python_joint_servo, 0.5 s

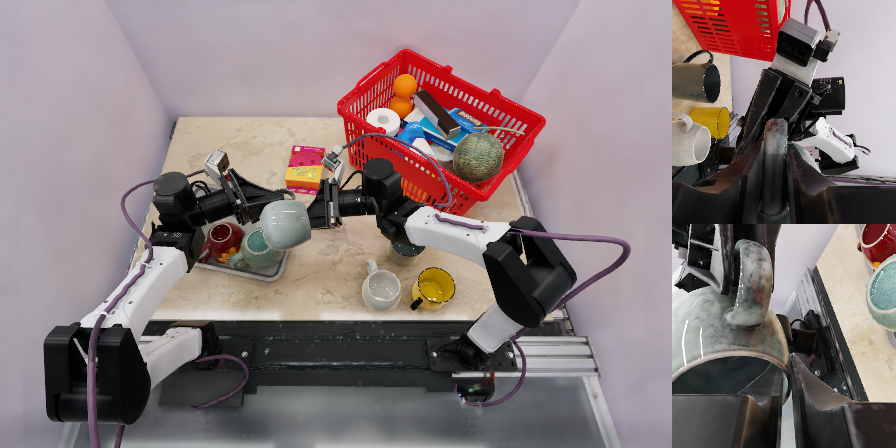R joints 40 96 57 29 -49 58, 234 88 234, 0 99 -13, 39 -12 -91, 7. L joints -2 64 33 22 58 -82, 271 131 271, 48 -87 -9, 4 -9 100, 18. Camera -108 11 855, 48 0 -88, 0 -100 0
right.servo_j([0.702, 1.677, 0.986, 0.505, -0.855, 1.019])
right.gripper.move(0.007)
left.servo_j([-0.036, 1.113, 0.584, 0.390, 1.006, -1.436])
left.gripper.move(0.018)

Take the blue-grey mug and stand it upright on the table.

right.servo_j([0.703, 1.673, 0.981, 0.498, -0.848, 1.026])
right.gripper.move(0.001)
left.servo_j([-0.036, 1.111, 0.580, 0.402, 1.005, -1.439])
left.gripper.move(0.083)
